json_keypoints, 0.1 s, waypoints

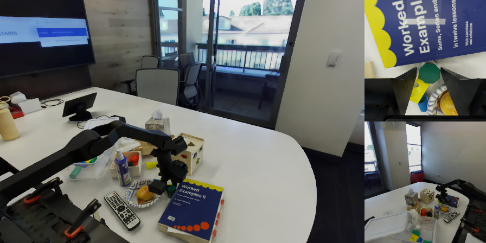R 492 -193 31, 1 -15 -99, -100 5 -1, 51. Camera -10 -533 640, 79 44 -43, 48 -87 -1
{"arm": {"points": [490.8, -174.2, 149.5, 527.0, -194.2, 31.4, 456.2, -191.0, 30.4]}}

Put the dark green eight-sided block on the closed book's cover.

{"arm": {"points": [491.4, -174.7, 149.4, 523.4, -194.3, 31.0, 459.9, -191.4, 30.4]}}
